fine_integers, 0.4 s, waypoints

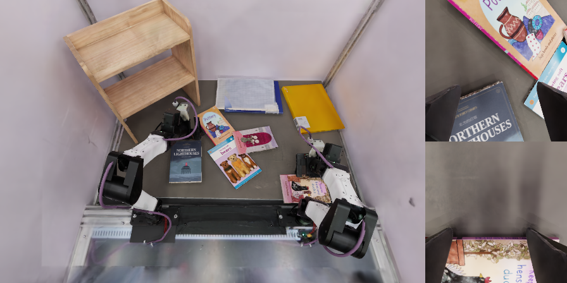R 199 -360 17, 49 1 -87, 1 -100 0, 84. L 367 156 86, 65 -42 -63, -27 -90 33, 88. Camera -153 45 938, 48 2 -88, 1 -100 -2
19920,-35971,1739,-30351,-205,-7989,8376,36693,15599,8579,25072,-1726,10413,8848

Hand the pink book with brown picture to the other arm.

19320,-35976,3139,-30449,43,-7148,8308,36700,15597,8589,25070,-1727,10417,8847
